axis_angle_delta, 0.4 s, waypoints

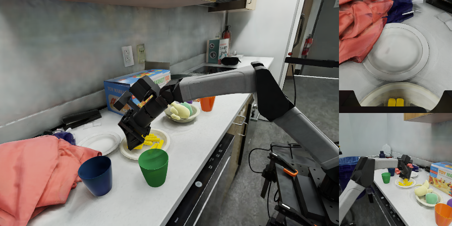R 614 88 13, 70 25 -67, 33 -94 -1, 45. Camera 288 473 374, 37 -81 -45, -92 -39 -5

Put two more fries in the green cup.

position: 0.2 -0.1 0.2; gripper: 1.0
